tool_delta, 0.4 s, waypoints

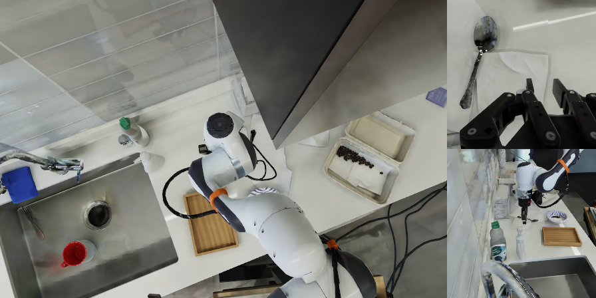R -17 1222 204, -1 100 -2, -99 -1 -15, 32. Camera 1285, 0 99 17, 100 0 0

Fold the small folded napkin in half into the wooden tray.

R475513521501498501499
